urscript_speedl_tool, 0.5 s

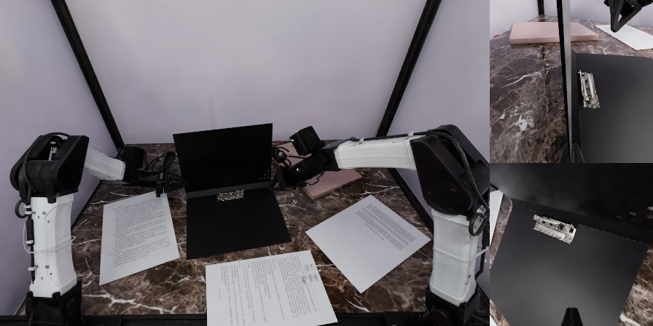R 73 567 560, -64 73 23, 72 49 49, 0. L -217 594 616, 95 27 15, 18 -9 -98, 1. Camera 657, -2 64 77, 100 2 0

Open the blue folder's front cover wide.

speedl(in_tool([-0.063, 0.044, 0.082, 0.00, 0.00, 0.00]), a=5) # right
rq_move(255) # right
speedl(in_tool([0.000, 0.000, -0.001, 0.00, 0.00, 0.00]), a=5) # left
rq_move(255) # left
